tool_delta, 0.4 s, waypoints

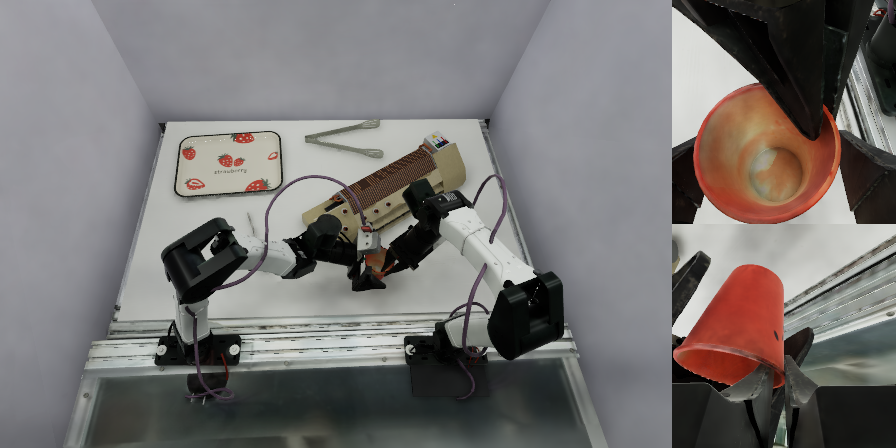R 147 823 352, -30 95 -8, 64 14 -76, 8. L 139 855 370, 97 23 -8, -7 -7 -100, 86. Camera 958, 2 86 50, 100 -3 0

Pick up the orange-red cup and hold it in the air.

R500500500500500500492 L499500499501500500454
